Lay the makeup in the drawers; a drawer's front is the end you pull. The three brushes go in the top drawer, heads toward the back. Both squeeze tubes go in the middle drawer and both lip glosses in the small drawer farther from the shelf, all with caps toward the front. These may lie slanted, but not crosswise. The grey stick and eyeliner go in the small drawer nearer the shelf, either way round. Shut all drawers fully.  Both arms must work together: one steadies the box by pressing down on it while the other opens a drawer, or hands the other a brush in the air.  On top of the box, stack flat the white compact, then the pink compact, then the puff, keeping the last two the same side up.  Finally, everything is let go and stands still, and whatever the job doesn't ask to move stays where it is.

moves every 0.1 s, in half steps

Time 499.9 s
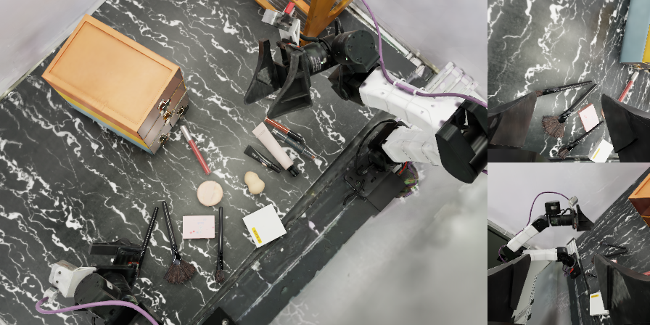C577 R503734330413482454457574552090 L432783261453569555532455583091

L527502513497508506500
L552506527494514511500
L577508539494520517500
L580506539494520520500
L572506533496512521500
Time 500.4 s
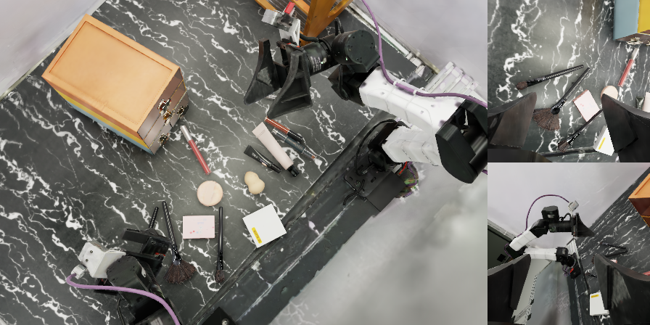C577 R503734330413482454457574552090 L446785268458568561549460578091

L538502519497502517500
L537504517498500518500
L539500517500500520500
L559502526500506523500
L544498522503504517500
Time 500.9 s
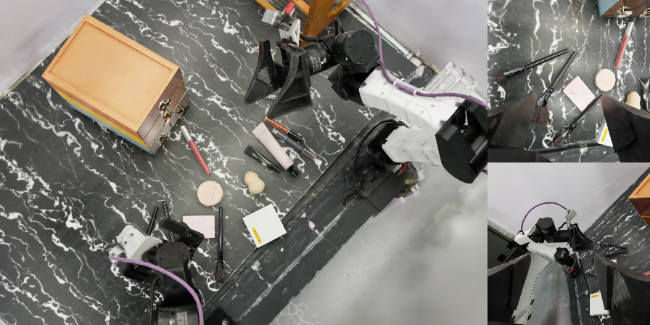C577 R503734330413482454457574552090 L460787272460566564563468571091

L537500517504500518500
L539502517504500521500
L563504525504506524500
L551498523505504520500
L544498522507500518500
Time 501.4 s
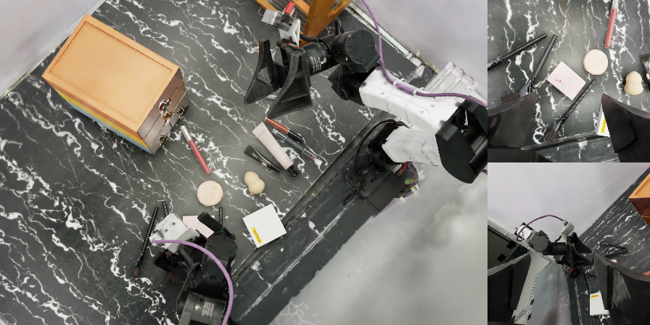C577 R503734330413482454457574552090 L473791275461564566573478565091

L545490523511500520500
L565486529512504521500
L555482527514504517500
L555476530515500516500
L558472530518500516500
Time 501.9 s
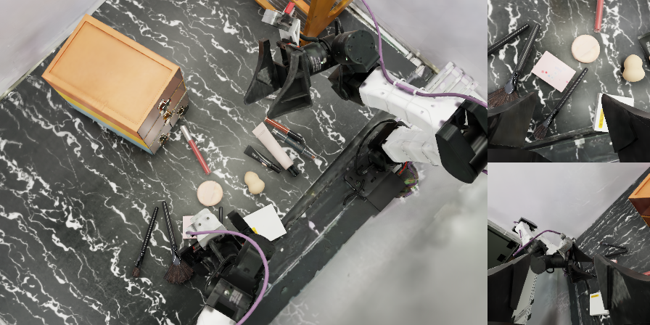C577 R503734330413482454457574552090 L484794277460561568580488558091

L577474533518506519500
L559478526515504516500
L555482522515502516500
L559482523515504516500
L578488525515508519500
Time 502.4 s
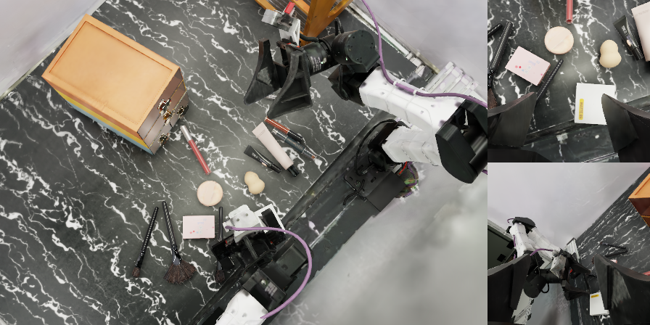C577 R503734330413482454457574552090 L499796279461556573586496550091

L562488521514506517500
L545496517515502513500
L534498517515500510500
L532502519514500509500
L535502519514500509500
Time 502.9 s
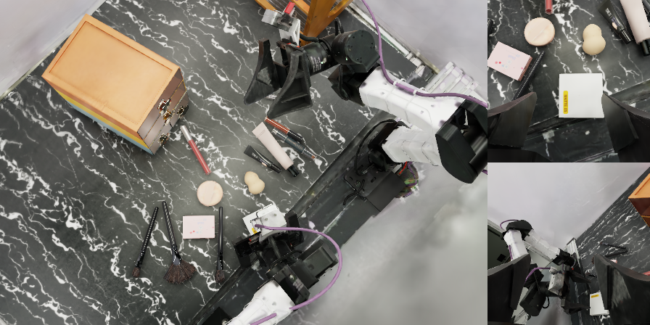C577 R503734330413482454457574552090 L507801280460554574589504545091

L529494519516500504500
L522492517516500502500
L513490516516498502500
L507494516516498502500
L503500511513498504500
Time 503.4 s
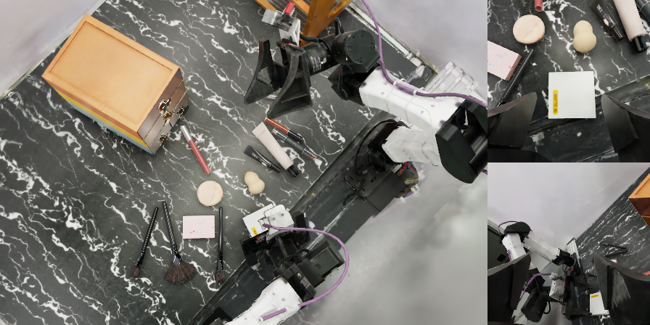C577 R503734330413482454457574552090 L511803281461552576590502544091

L500504508510498504500
L496506504508498506500
L494502503508498506500
L494498503508498506500
L494494503508498506500
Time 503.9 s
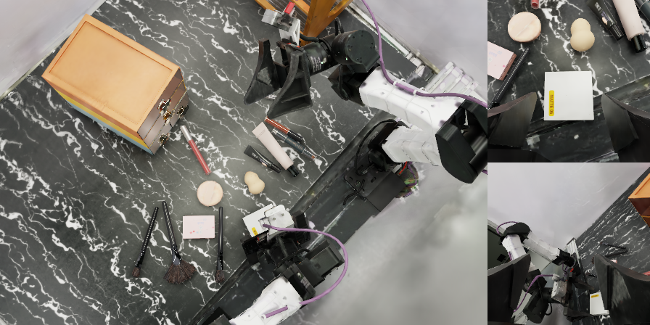C577 R503734330413482454457574552090 L511805282462552577590500544091

L494492503507498507500
L493492501507498507500
L492492500507498510500
L493494501506498509500
L494496500506498506500
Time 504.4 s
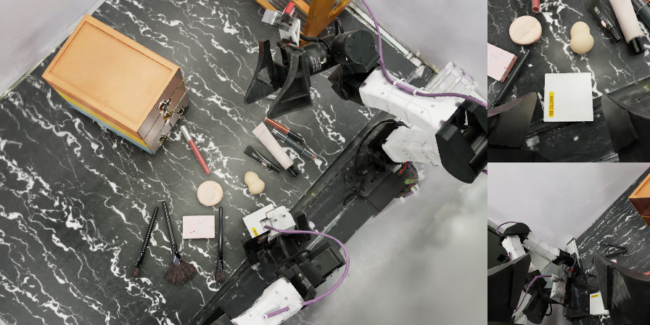C577 R503734330413482454457574552090 L511805282461549578589501545091

L494496500
L496496499
hold
hold
hold
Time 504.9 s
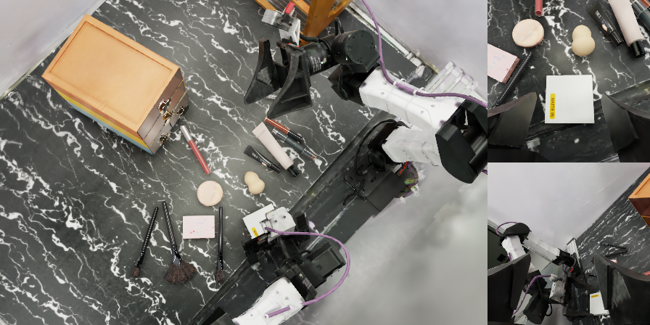C577 R503734330413482454457574552090 L510804283459547578589501545091

hold
hold
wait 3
L503506500
L501512501
L501514501
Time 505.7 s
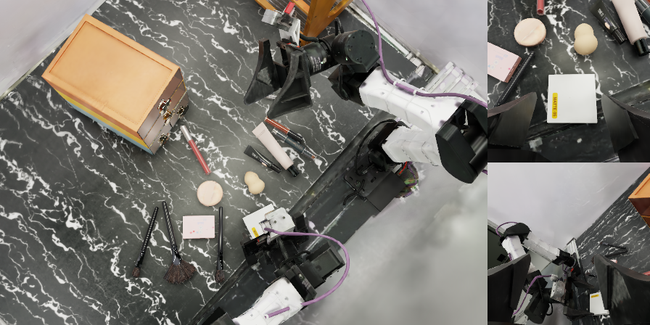C577 R503734330413482454457574552090 L510805282459547578589503545091

L506516503
L507520504
L507520504
L506524503
L507524504
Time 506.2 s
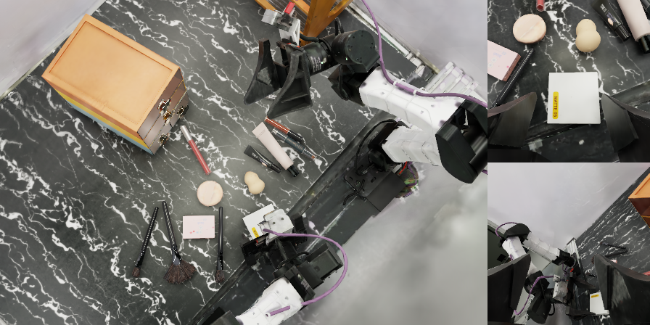C577 R503734330413482454457574552090 L509807282459547578589503545091

L508520506
L508522506
L508524506
L508522506
L507524504
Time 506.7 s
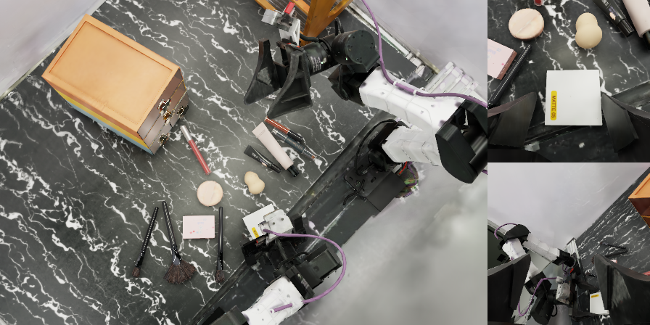C577 R503734330413482454457574552090 L509810282459547578589503545091

L507522504
L507520504
L507522504
L508524506
L508522506
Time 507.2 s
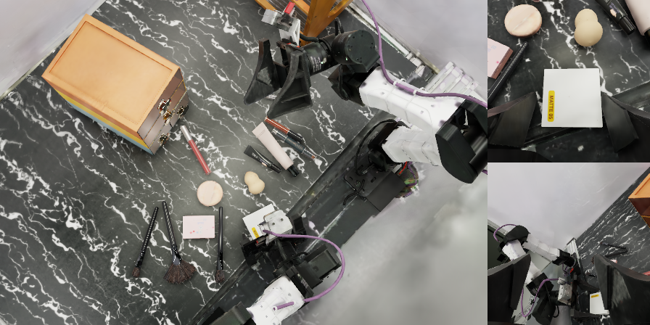C577 R503734330413482454457574552090 L510812282459546579589501546091

L506522503
L500500500500500500500
L500500500
hold
hold
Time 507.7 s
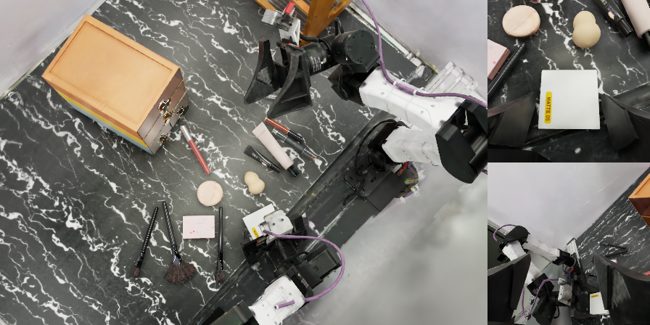C577 R503734330413482454457574552090 L510812283459545579589500546091

L500500500500500500472
L500500500500500500472
L500502500500500500479
L500502500500500500487
L500500500500500500487
L500500500500500500487
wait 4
L500478500497500500490
L500456500
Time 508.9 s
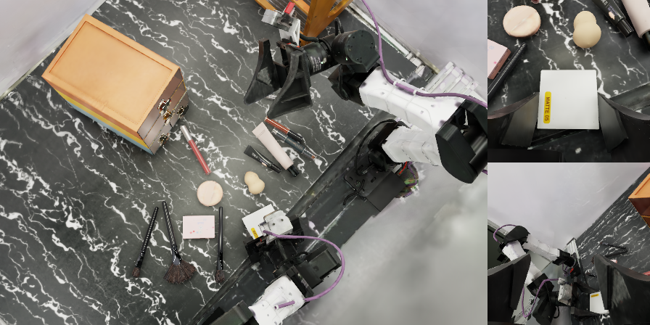C577 R503734330413482454457574552090 L509812282458545579589502546076

L503432500494502500490
L508412506
L507400516497500494490
L494400520494498497490
L467398535492494500490
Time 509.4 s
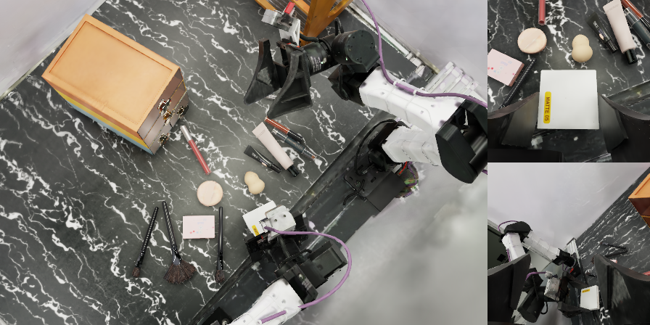C577 R503734330413482454457574552090 L510797284459546578589501546076

L446392553490488501490
L427392568492486500490
L424392577492488500490
L424400580494490500490
L426402581494494500490
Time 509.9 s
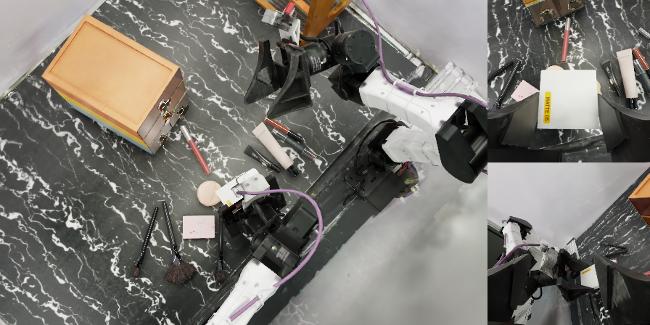C577 R503734330413482454457574552090 L494779296448549570581503558076

L427402585497496497490
L427404588499496499490
L424410591500498497490
L424420594499498499490
L431434587
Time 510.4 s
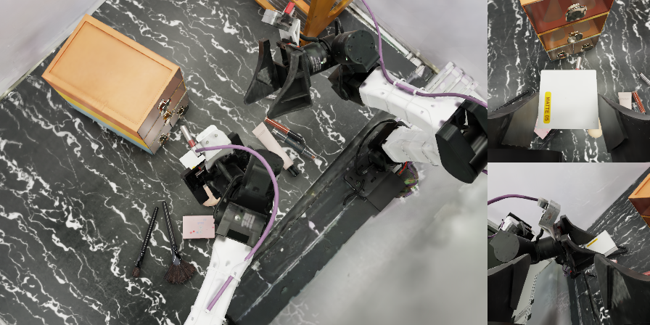C577 R503734330413482454457574552090 L477762311441549565575502566076

L441438580499502499490
L448442573
L470458555501506499490
L465460556504506499490
L458460560504504499490
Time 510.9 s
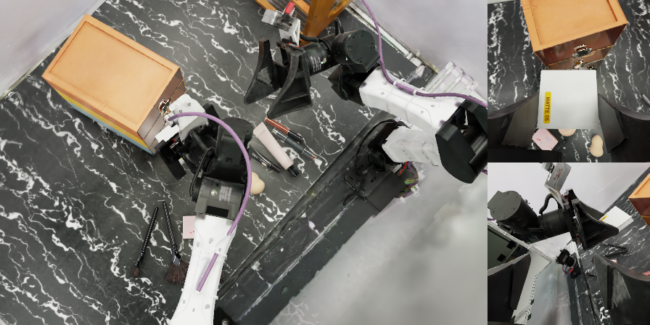C577 R503734330413482454457574552090 L467756320440550562573504568076

L445452573506502497490
L455456563507502496490
L454466562507504496490
L453476563506504497490
L444476577507504496490
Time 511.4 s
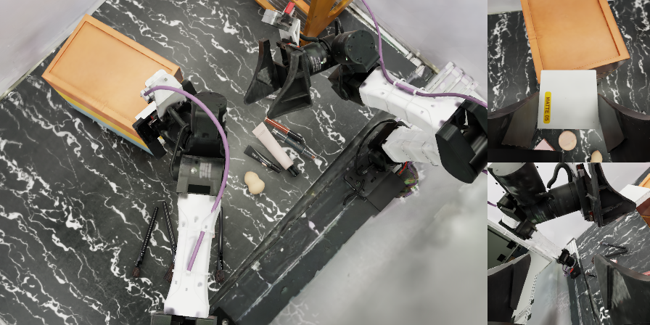C577 R503734330413482454457574552090 L457751330438550560571504570076

L457478567507504496490
L453478566506504497490
L454472570507506499490
L447466583510506499490
L445474584510506499490
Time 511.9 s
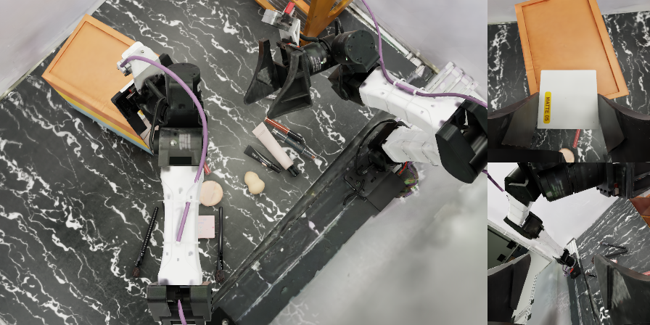C577 R503734330413482454457574552090 L447750341437550559570504571076

L443482573507506499490
L451486562506506500490
L474496545507508499490
L488504531508508500490
L496508521508508500490
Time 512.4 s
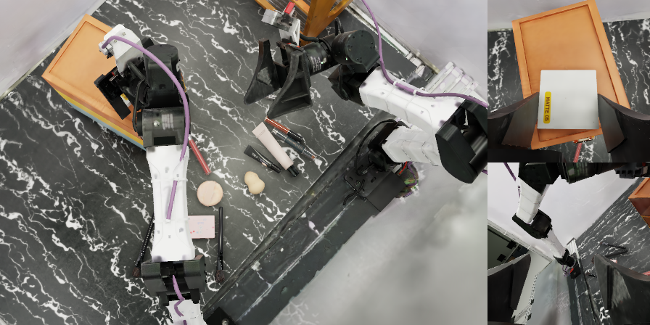C577 R503734330413482454457574552090 L440754348436552557569507572076

L496506521511508500490
L497482523517508500490
L498476521518508499490
L498482516516508499490
L500486514513506499490
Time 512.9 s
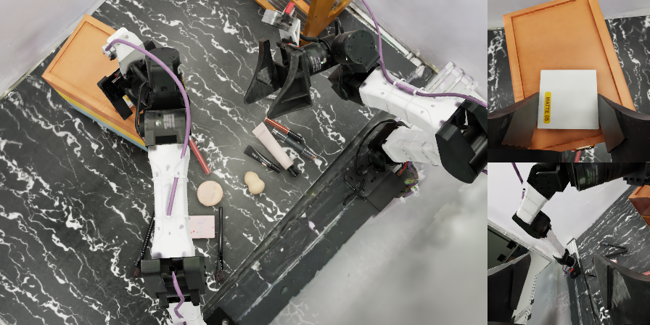C577 R503734330413482454457574552090 L440757349436551558569506572076

L498492513511506497490
L498490513510506499490
L497490511509506497490
L500490508507506499490
L500490508506506497490
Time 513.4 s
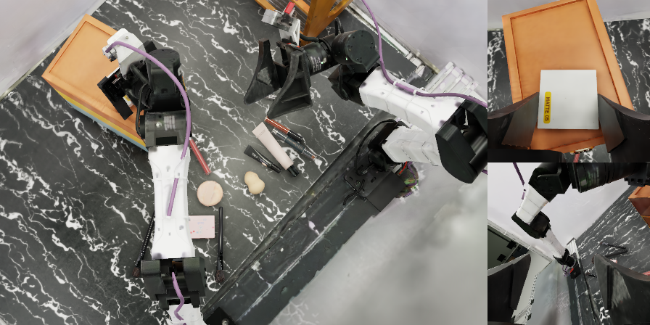C577 R503734330413482454457574552090 L440758349436549559569505572076

L500490508506506497490
L499488507506506497490
L500488508506506497490
L500488506506506497490
L501490504504504499490
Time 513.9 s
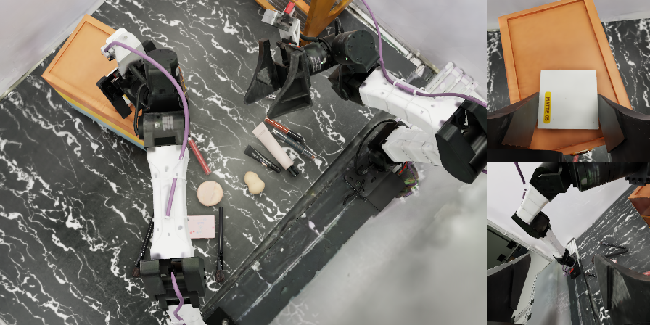C577 R503734330413482454457574552090 L439758350438550560571503571076

L500490503
L501488501
L501490501
L501490501
L501490501
L500490500
L499490501
L497490500
L497490500
L499490501
L499490501
L500490500
L497490500
L497490500
L497490500
L500490500
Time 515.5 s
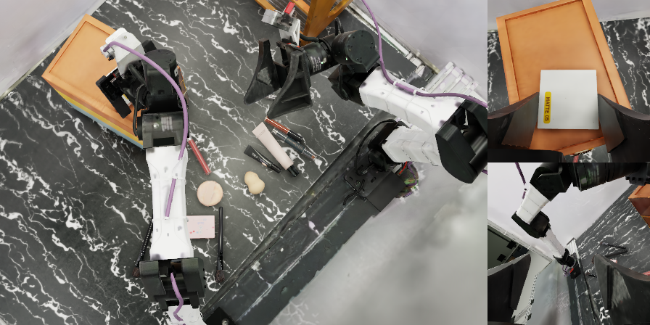C577 R503734330413482454457574552090 L440758350439550561572503570076

R486522486507502499500 L500492500503500500515
R473546470514504497500 L500492500501500501515
R461566457521508493500 L497494500501500501513
R457576450526510492500
R454582456528516492500 L499508501
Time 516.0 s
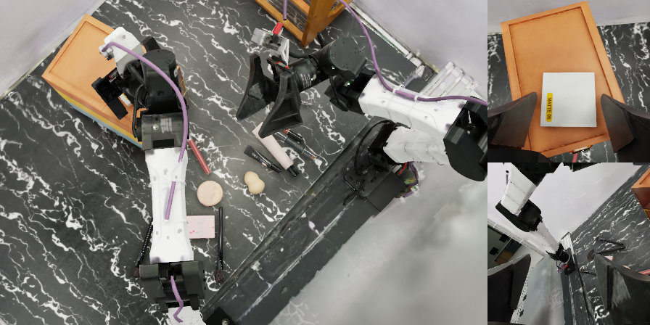C577 R499741322414488451458571557090 L440755350439548562572501570089

R462568476524516493500 L500512500
R461572477524518490500 L504500496
R459570473528520489500 L507486490
R457578458533518488500 L512474483
R466566469528514489500 L507474482
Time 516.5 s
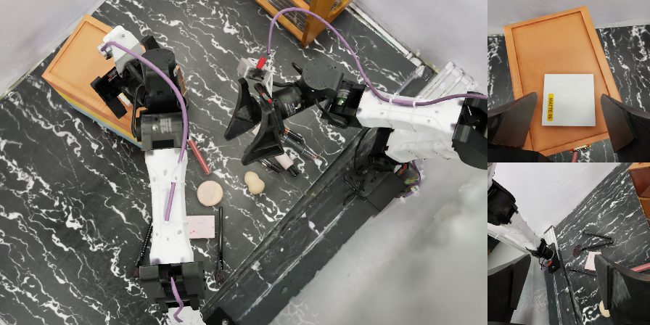C577 R492753313411500454465564568090 L439752350438547563571500570089

R465568476531518489500 L513470476
R462570476534520489500 L519470473494500500500
R459572461537516486500 L523466472
R459574456541516485500 L527468456496504499500
R457570461543518486500 L529476441493510499500
